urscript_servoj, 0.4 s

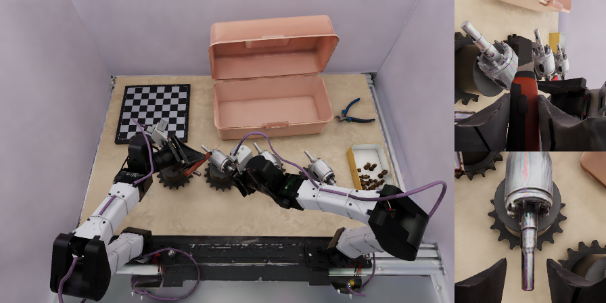R joints 57 80 43 1 8 3, 226 1 99, 54 58 -61, 75 -66 3, 44. L joints -9 61 30 2 38 -54, 266 131 166, 57 -73 -38, -1 -47 88, 31. Camera -145 12 977, 47 3 -88, 2 -100 -3
servoj([0.9961, 1.4048, 0.7424, 0.0181, 0.1400, 0.0567]) # right
rq_move(129) # right
servoj([-0.1567, 1.0566, 0.5232, 0.0422, 0.6695, -0.9378]) # left
rq_move(166) # left

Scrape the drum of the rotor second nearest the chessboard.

servoj([0.9967, 1.4084, 0.7416, 0.0080, 0.1409, 0.0560]) # right
rq_move(128) # right
rq_move(255) # left
